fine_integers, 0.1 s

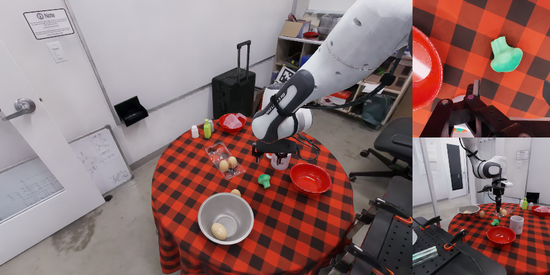R 565 -67 122, -3 0 -100, 82 57 -3, 75. Camera 282 508 760, 59 -51 -63, -69 -72 -7
56494,-6700,12241,-14391,-27568,226,7474

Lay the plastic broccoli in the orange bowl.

56327,-6040,11430,-14585,-27745,78,7479
